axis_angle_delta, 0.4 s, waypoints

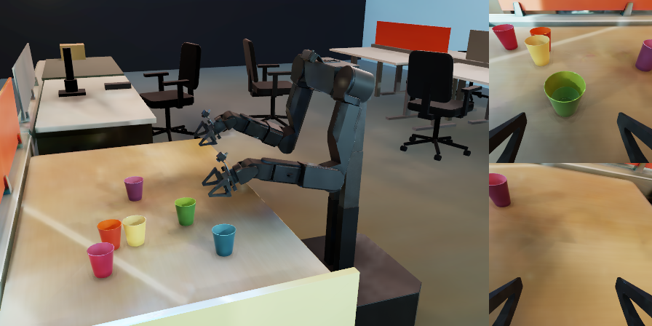R 616 -266 155, 86 -7 -50, 1 -99 15, 99. L 697 224 121, 93 -3 -36, -3 -100 1, 99. Base. Camera 1067 1742 787, -30 -89 -34, -95 32 0

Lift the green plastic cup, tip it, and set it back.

right position: 0.0 0.0 0.0; rotation: -0.42 0.91 0.07 0.1
left position: -1.1 -0.3 1.5; rotation: -0.20 -0.95 -0.23 0.9; gripper: 10.0
base: 0.0 0.0 0.0
